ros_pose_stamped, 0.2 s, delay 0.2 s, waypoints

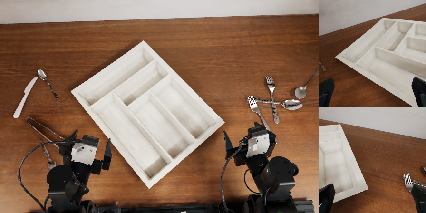R 229 -213 154, 94 19 -30, 23 -97 10, 93. L 220 219 154, 92 -17 -34, -25 -95 -20, 93. Camera 18 28 898, 37 -1 -93, -3 -100 0
right_pose: {position: {x: 0.2285, y: -0.2134, z: 0.1536}, orientation: {x: -0.797, y: -0.123, z: -0.591, w: 0.028}}
right_gripper: {position: 0.0934}
left_pose: {position: {x: 0.2199, y: 0.2187, z: 0.1541}, orientation: {x: -0.804, y: 0.159, z: -0.573, w: 0.008}}
left_gripper: {position: 0.0934}

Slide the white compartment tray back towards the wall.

right_pose: {position: {x: 0.2246, y: -0.2002, z: 0.1524}, orientation: {x: -0.814, y: -0.094, z: -0.573, w: 0.008}}
right_gripper: {position: 0.0869}
left_pose: {position: {x: 0.2456, y: 0.2253, z: 0.1511}, orientation: {x: -0.820, y: 0.180, z: -0.543, w: -0.010}}
left_gripper: {position: 0.0829}
